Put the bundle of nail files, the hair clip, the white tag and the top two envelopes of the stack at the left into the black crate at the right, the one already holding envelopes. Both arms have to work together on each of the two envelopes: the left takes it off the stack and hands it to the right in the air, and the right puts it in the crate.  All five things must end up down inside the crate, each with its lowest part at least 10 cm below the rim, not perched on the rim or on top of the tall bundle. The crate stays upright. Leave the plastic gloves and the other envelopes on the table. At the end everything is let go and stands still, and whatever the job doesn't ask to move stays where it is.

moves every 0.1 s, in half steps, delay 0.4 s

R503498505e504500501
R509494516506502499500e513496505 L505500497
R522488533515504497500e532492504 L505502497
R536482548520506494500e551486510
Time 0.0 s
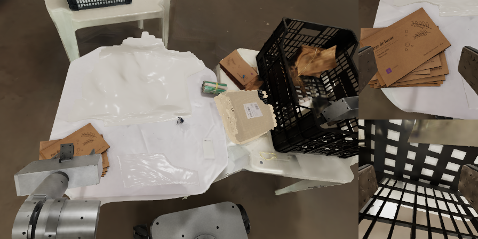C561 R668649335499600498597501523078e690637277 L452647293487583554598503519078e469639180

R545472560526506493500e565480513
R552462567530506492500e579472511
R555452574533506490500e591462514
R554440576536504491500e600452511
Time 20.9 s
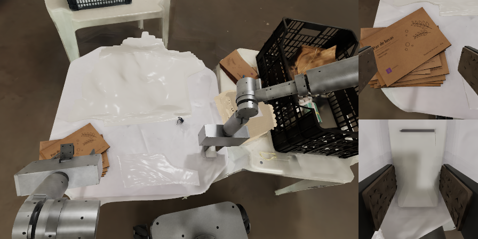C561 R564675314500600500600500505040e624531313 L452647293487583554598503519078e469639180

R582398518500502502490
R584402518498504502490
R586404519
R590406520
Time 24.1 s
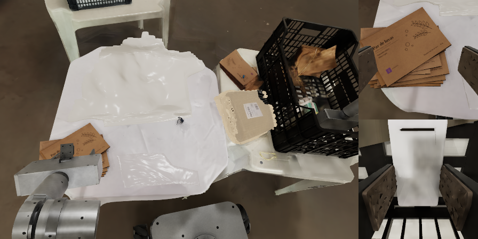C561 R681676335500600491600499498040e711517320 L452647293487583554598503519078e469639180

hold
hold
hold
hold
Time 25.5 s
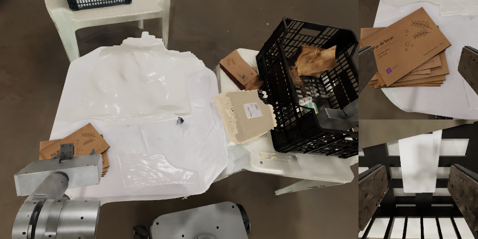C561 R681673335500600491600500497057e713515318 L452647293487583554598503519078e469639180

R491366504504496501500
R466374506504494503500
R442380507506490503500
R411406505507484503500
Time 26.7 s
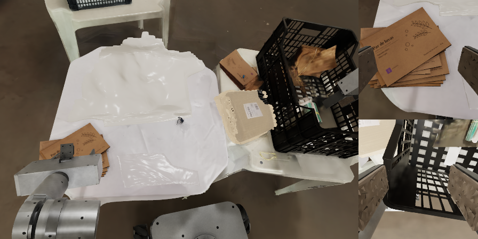C561 R645614336497600500598503519057e713490297 L452647293487583554598503519078e469639180

R374536500508480502500
R376544498508480502500
R376550498507478503500
R380556499508478502500
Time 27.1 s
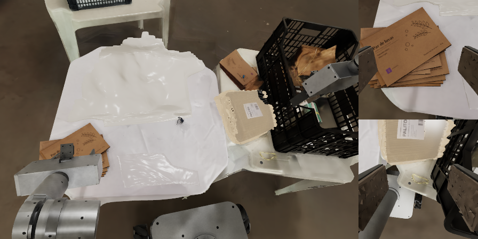C561 R617617337494600505594504534057e690489306 L452647293487583554598503519078e469639180

R382562499508480502500
R384568498506480503500
R387570496506480503500
R391574497508482502500
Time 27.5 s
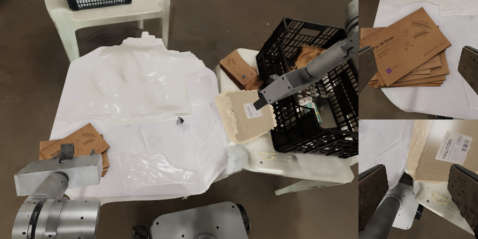C561 R590626337491599510588503548057e666496312 L452647293487583554598503519078e469639180

R392578499508482502500
R402576499506484501500
R411574499504486503500
R429570500504488503500
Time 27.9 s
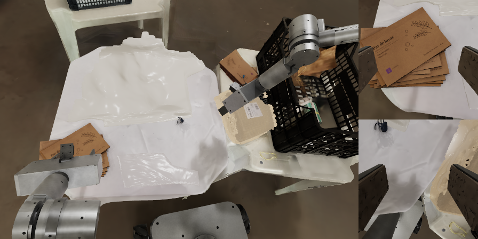C561 R564640338487598514580502560057e644509314 L452647293487583554598503519078e469639180

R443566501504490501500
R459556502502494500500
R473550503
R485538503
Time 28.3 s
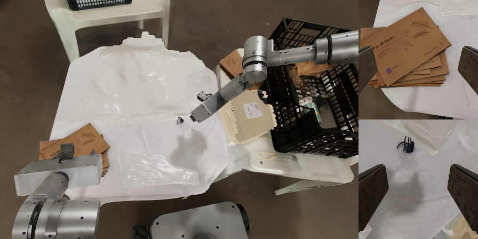C561 R544656339483597517572501569057e628526314 L452647293487583554598503519078e469639180

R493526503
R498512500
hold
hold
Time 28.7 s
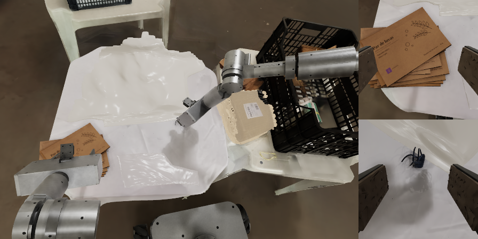C561 R536666340481597518570500572057e621538313 L452647293487583554598503519078e469639180

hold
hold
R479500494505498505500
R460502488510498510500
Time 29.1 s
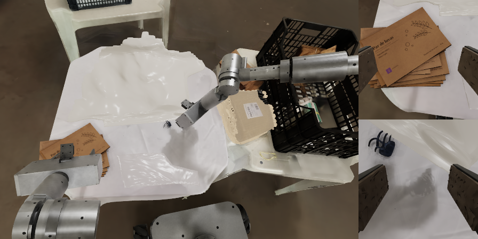C561 R535669340481597517570500572057e620541312 L452647293487583554598503519078e469639180

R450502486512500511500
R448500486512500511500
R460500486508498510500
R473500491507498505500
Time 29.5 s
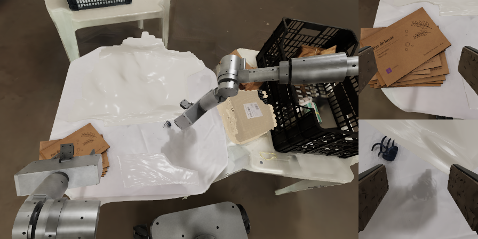C561 R533669340480596519569500572057e619541312 L452647293487583554598503519078e469639180

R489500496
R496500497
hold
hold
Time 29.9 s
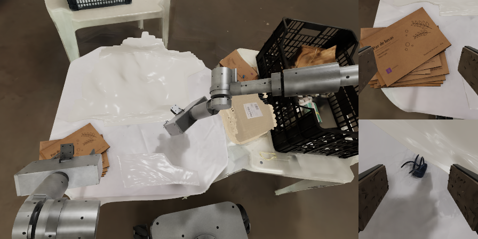C561 R523670336472592526569500572057e613541306 L452647293487583554598503519078e469639180

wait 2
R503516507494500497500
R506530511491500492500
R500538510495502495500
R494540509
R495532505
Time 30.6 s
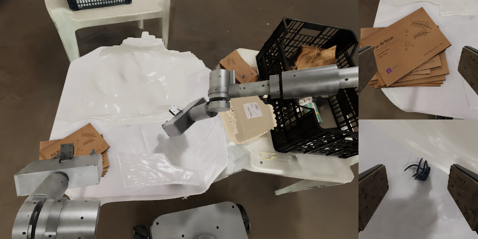C561 R521670336471592527569500573057e612542305 L452647293487583554598503519078e469639180

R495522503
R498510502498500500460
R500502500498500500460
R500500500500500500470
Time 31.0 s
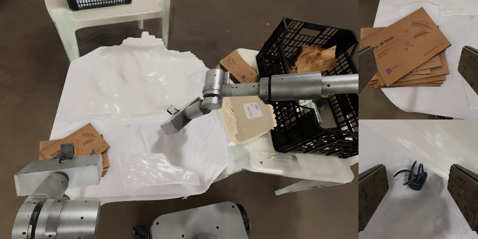C561 R521676339474593525569500572057e612551306 L452647293487583554598503519078e469639180

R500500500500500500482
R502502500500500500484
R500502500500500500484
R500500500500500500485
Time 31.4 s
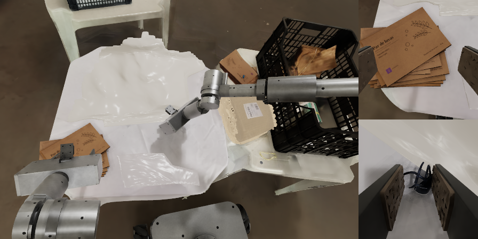C561 R520678340474593524569501572025e612554305 L452647293487583554598503519078e469639180

hold
hold
hold
hold
R506484501 L492508509494494497491
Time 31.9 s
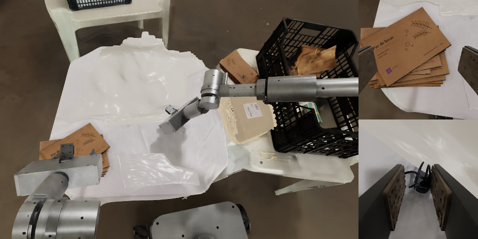C561 R520678340473593525569501572023e612554306 L452647293487583554598503519078e469639181

R510466502 L485518515491486494491
R531446508500502498493 L472528529485476491479
R553432512498504498500 L462540537480470488481
R575422521498506500500 L458546547476464487471
R593418526498508500500 L453550552474460485475
R600418530498508498500 L457542551476464485475
